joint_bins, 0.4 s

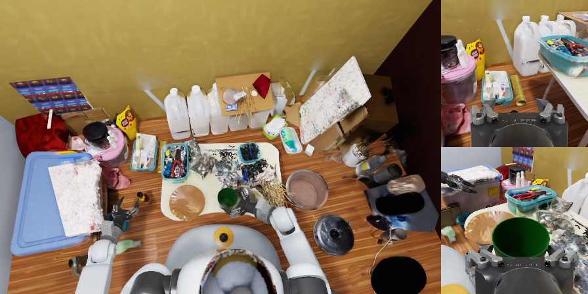R joints -84 62 18 120 -2 -28 -45, 350 -15 383, 40 74 -54, 88 -47 0, 94. L joints 113 -48 -48 -99 -41 0 14, 370 450 311, 86 -12 -50, -14 -99 0, 74. Camera 46 39 1593, 43 -2 -90, 0 -100 2

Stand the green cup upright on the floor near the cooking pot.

129 127 130 133 129 121 125 175 128 128 128 128 128 128 128 189
